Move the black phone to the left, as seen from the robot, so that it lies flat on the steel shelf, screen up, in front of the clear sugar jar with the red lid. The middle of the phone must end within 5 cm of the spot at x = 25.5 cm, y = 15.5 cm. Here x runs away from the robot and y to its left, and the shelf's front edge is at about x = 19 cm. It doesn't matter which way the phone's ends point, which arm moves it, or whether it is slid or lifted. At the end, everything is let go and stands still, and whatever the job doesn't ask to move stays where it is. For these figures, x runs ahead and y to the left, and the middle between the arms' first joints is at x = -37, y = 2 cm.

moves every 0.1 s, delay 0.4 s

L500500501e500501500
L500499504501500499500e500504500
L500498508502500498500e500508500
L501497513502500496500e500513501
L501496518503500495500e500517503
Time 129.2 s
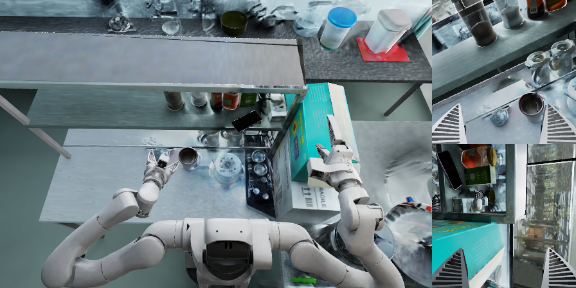C562 R603695369501534594501406534119e643728254 L450767374501563578590533472119e391711252

L501494522505500495500e500521503
L502494524505501494500e501524504
L504493528505502493500e501527507
L506492531506502492500e502530511
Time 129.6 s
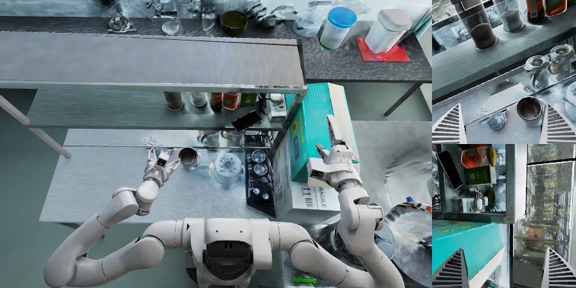C562 R603695369501534594501406534119e643728254 L451767378504561579591530473119e391714253

L509490533507503492500e502533514
L512489534507504492500e503534519
L516489536506505492500e504535525
L522489537506506493500e505534531
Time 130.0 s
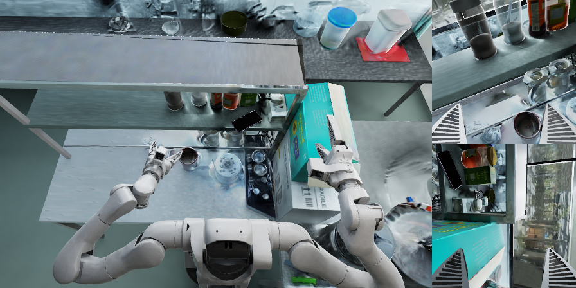C562 R603695369501534594501406534119e643728254 L453766388511556582593523472119e391724256

L527487539507507493500e506533535
L533486538507509494500e508532538
L539485537507510495500e510529543
L545484535506511496500e511525547
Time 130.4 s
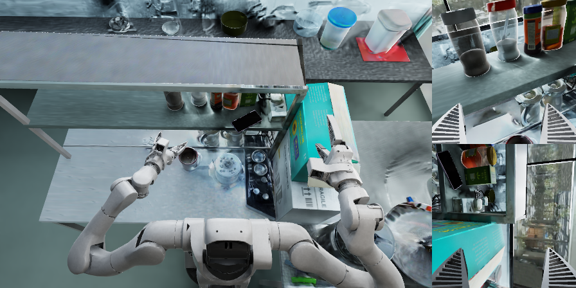C562 R603695369501534594501406534119e643728254 L460765401523548585593514466119e393737264

L551483532506513498500e513521551
L554481529506514500500e514516553
L558482525506515501500e516510554
L560482521506515503500e517505554
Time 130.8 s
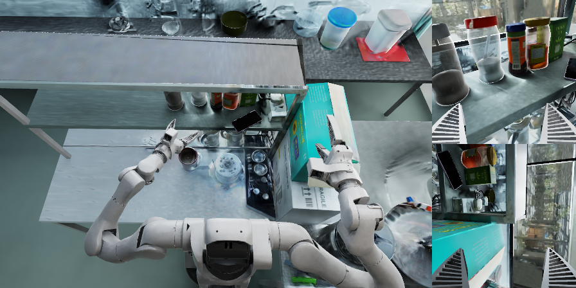C562 R603695369501534594501406534119e643728254 L476763414538540583589510455119e396749280

L560483516506515505500e517499553
L559484513507515507500e518494552
L556487509506514508500e518490549
L552488505506513509500e518486546
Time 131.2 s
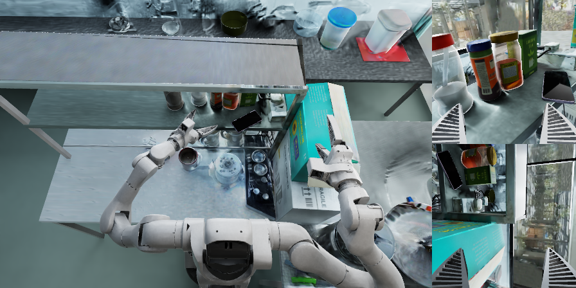C562 R603695369501534594501406534119e643728254 L500760424555535576577514438119e402755300

L546491504506512510500e517483542
L540494502506512511500e517481538
L534496501505510511500e516480534
L529497500505509510500e515480529
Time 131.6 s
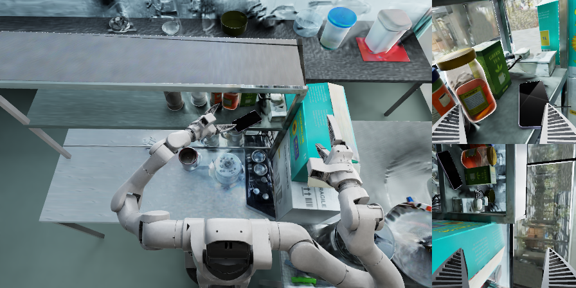C562 R603695369501534594501406534119e643728254 L524758427566537565560526424119e409753320

L522497501505507510500e513481524
L518498501504506509500e511483520
L513499501503504507500e509485515
L508500502503503505500e506489510
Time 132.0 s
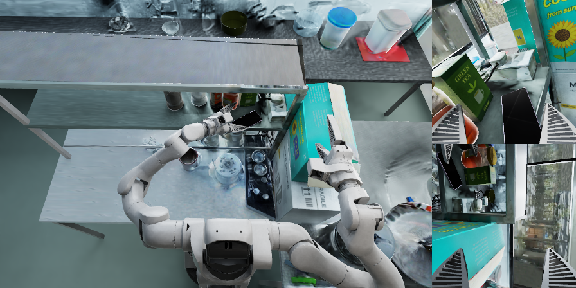C562 R603695369501534594501406534119e643728254 L541759426570544556541540418119e416746335

L504499502502502503500e503494505
L502498501e502497503
L502498500
hold
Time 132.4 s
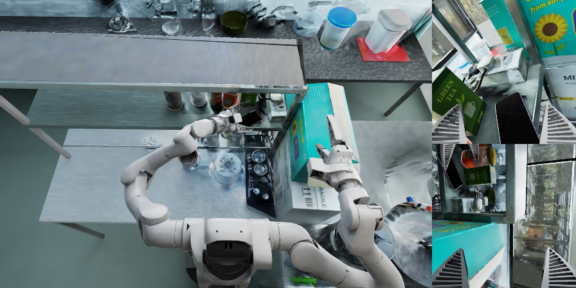C562 R603695369501534594501406534119e643728254 L547760426569549553530548417119e420740342

hold
hold
hold
hold
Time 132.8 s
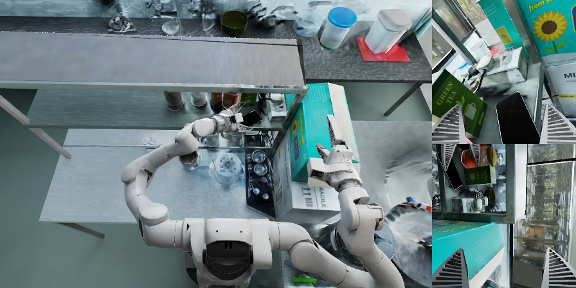C562 R603695369501534594501406534119e643728254 L548759426568550553528549418119e421739343

hold
L503504502500500500460
L508509506500500500460
L510511508500499500460
L508508507500499499460
L508507506500500499460
L508510507500500500476
L508511507500500500491
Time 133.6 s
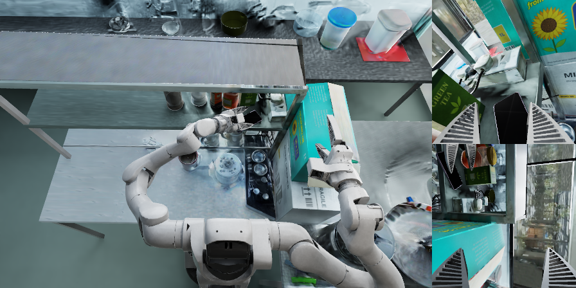C562 R603695369501534594501406534119e643728254 L550762427568550553528549417070e422740344

L507506506
L503507503
L499510500
L498513500
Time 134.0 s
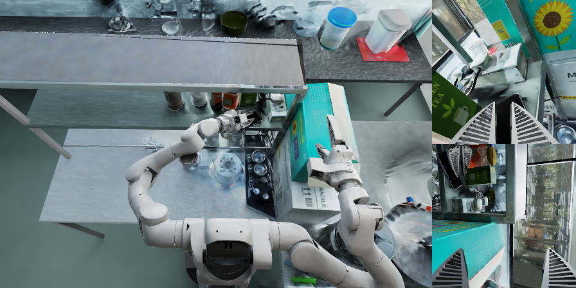C562 R603695369501534594501406534119e643728254 L553766430569550553528549417019e425741345

L499513500
L500511501
L499510500
L494508500
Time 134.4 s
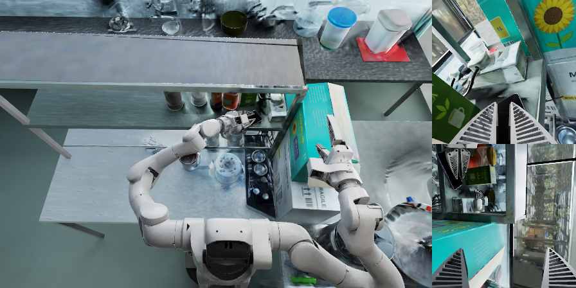C562 R603695369501534594501406534119e643728254 L555769431569550553528549418018e426742345

L491508500
L488507500
L485506499
L483506497
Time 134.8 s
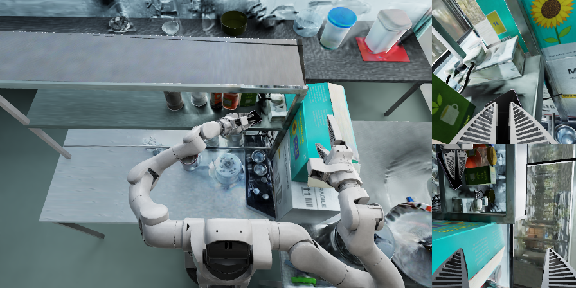C562 R603695369501534594501406534119e643728254 L555772431569550553528549418018e426744344

L484507496
L485508497
L484508496
L484508495
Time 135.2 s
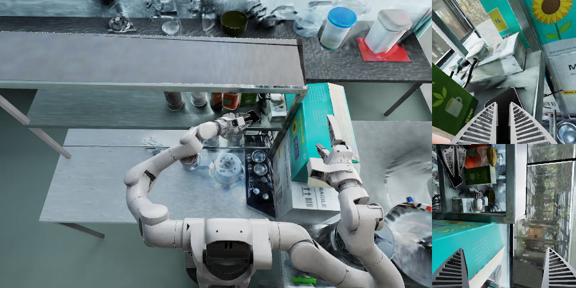C562 R603695369501534594501406534119e643728254 L551772431569549554528550418018e422744341

L484508495
L483508495
L483508495
L483508495
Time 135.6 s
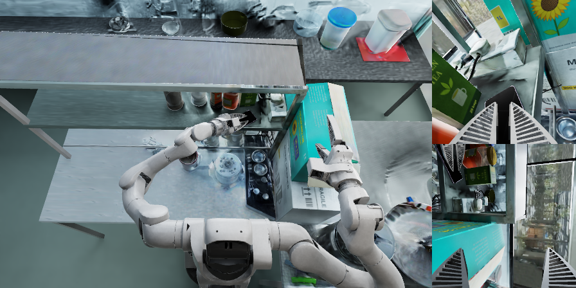C562 R603695369501534594501406534119e643728254 L546772430569548554528551418017e418744338

L483508495
L483508495
L483508494
L483508495
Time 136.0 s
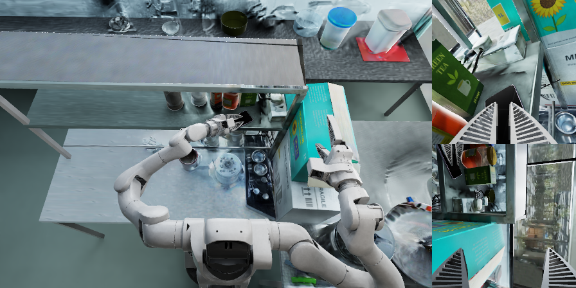C562 R603695369501534594501406534119e643728254 L540772429569548554528551418017e414743335

L483509495
L484509496
L484509496
L483509496
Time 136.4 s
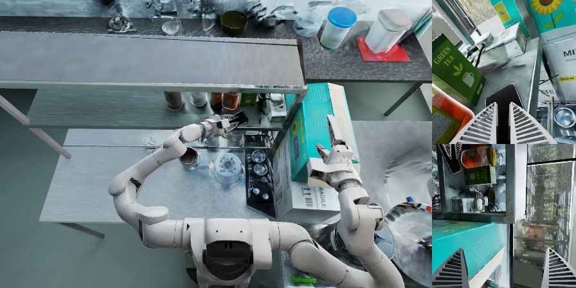C562 R603695369501534594501406534119e643728254 L534772428569548554528551418017e410742331

L482509496
L483509496
L483510497
L483509497
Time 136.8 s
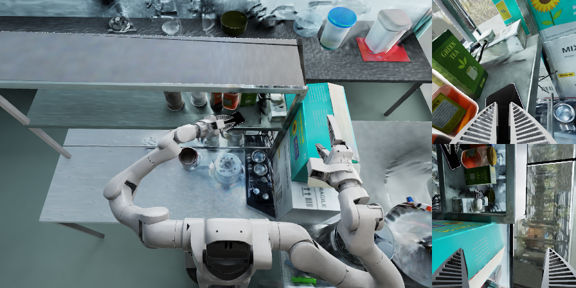C562 R603695369501534594501406534119e643728254 L529772428569548554528551419017e406741327

L482509498
L481509498
L481510498
L481510499
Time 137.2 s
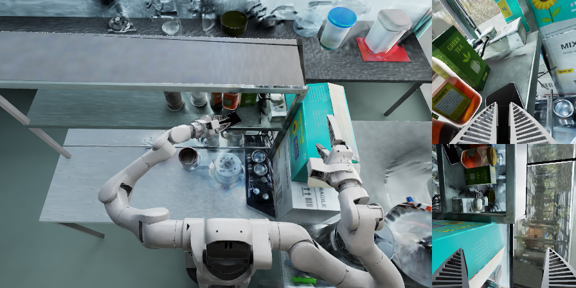C562 R603695369501534594501406534119e643728254 L523772427569548554528551419017e403739323

L483510499
L482510499
L481510499
L480510500
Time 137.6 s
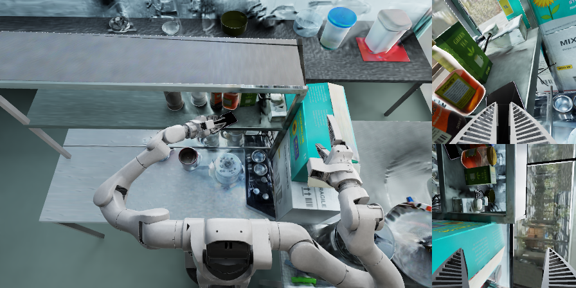C562 R603695369501534594501406534119e643728254 L518772427569548554528551418017e400737319

L481510500
L481510500
L480510500
L481510499497499501500
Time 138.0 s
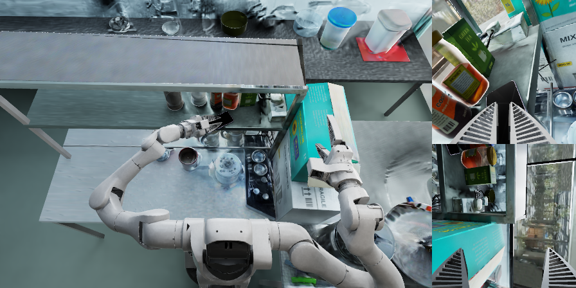C562 R603695369501534594501406534119e643728254 L512772427570548554528551418017e398735316

L482510499
L481510500
L480510500
L480510500
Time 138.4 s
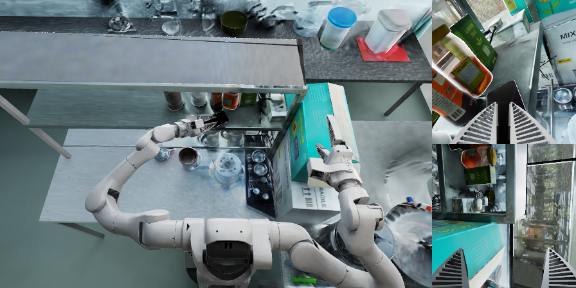C562 R603695369501534594501406534119e643728254 L506772428570548553528551418017e396733313

L481510500
L480510500
L481510500
L482510501
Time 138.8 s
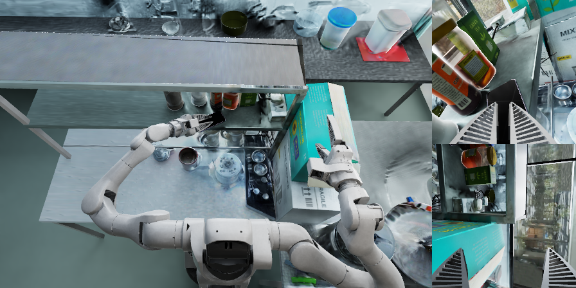C562 R603695369501534594501406534119e643728254 L501772429570548553528550418017e394730311

L479512502e499505494
L478511504e500507494
L483511503
L482510503
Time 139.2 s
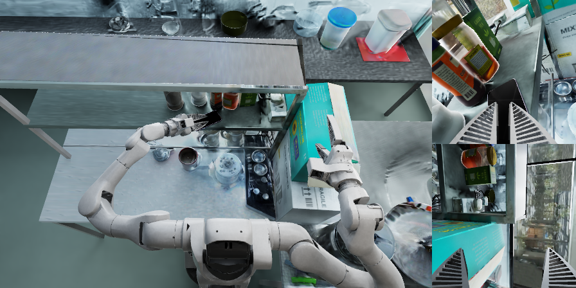C562 R603695369501534594501406534119e643728254 L496772429570548553527550418016e393729309

L480510504
L480510504
L484510503e501506497
L490487496e498498494
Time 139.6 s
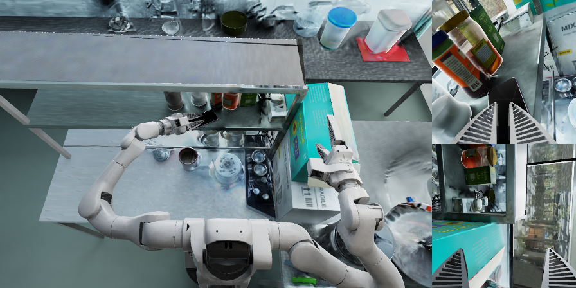C562 R603695369501534594501406534119e643728254 L490772431570548553527550418016e393730307

L496464489
L500453475499499500540
L500458465500499501540
L500488473498500502540e496498481
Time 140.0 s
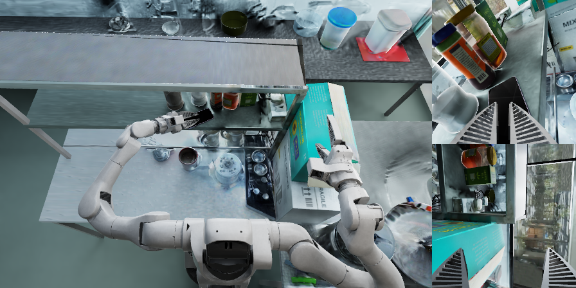C562 R603695369501534594501406534119e643728254 L484772432569549553527550418016e393729306

L500511488497500501540e500511496
L501506498498499499540
L500502500499500500539
L500500500500500500524
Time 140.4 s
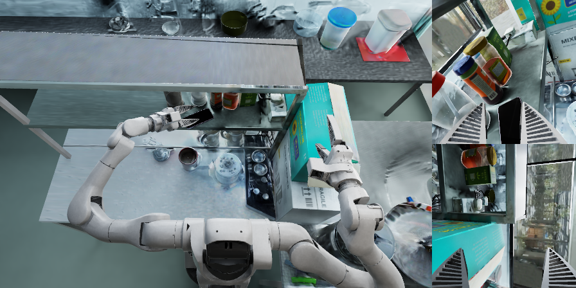C562 R603695369501534594501406534119e643728254 L484753423569549554528551419058e390721299

L500500500500500500510
hold
hold
hold
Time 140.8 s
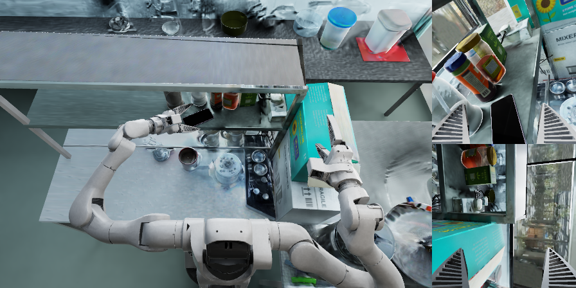C562 R603695369501534594501406534119e643728254 L484755421569550553528549417113e390724298

hold
hold
hold
hold
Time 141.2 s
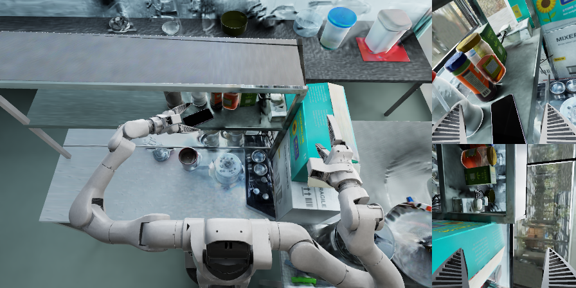C562 R603695369501534594501406534119e643728254 L484755421569550553528549417118e390724298

hold
hold
hold
hold
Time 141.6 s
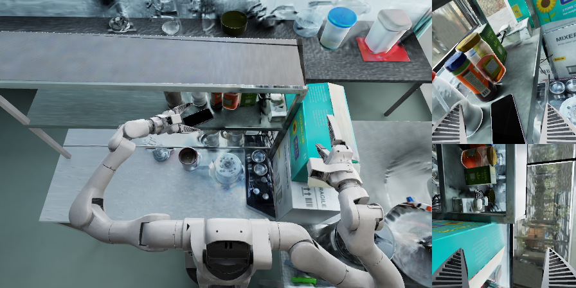C562 R603695369501534594501406534119e643728254 L484756421569550553528549417118e390724298

hold
hold
hold
hold
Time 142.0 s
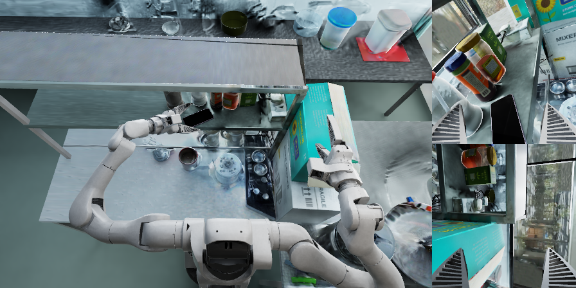C562 R603695369501534594501406534119e643728254 L484755421569550553528549417118e390724298

hold
hold
hold
hold
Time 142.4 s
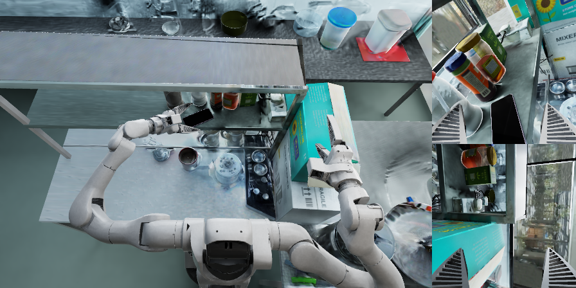C562 R603695369501534594501406534119e643728254 L484755421569550553528549417118e390724298

done
